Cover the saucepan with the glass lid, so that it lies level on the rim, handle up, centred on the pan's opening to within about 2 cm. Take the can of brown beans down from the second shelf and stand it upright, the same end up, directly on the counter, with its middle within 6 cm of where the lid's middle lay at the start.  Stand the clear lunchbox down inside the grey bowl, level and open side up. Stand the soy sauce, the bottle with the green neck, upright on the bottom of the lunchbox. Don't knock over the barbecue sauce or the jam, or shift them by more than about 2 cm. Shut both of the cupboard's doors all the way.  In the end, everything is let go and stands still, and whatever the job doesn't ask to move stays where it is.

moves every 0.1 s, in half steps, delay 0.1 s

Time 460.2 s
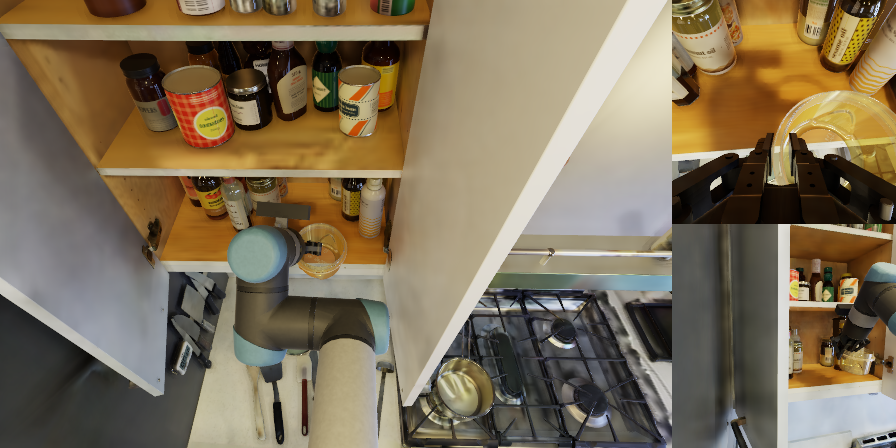C551 R478662363508579561599500487014

R489456420
R493474448
R496488470
R497496484
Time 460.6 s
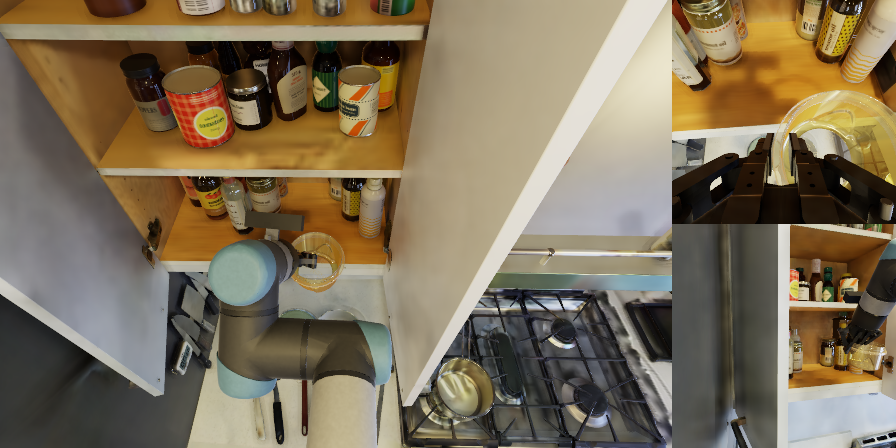C551 R477655353508579561599500487014

R498500492
R499502496
hold
hold
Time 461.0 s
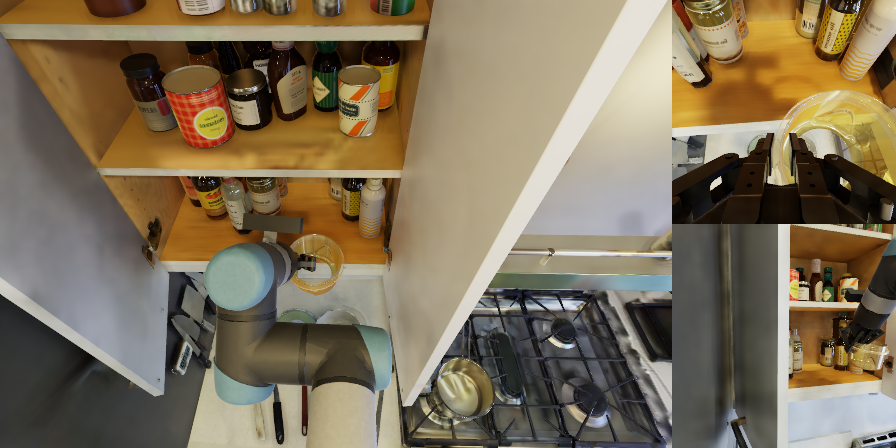C551 R477654351508579561599500487014

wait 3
R502522506498504501490
R504574515494512502490
R511652522490524503490
R514734521484536503490
R513706515486532502490
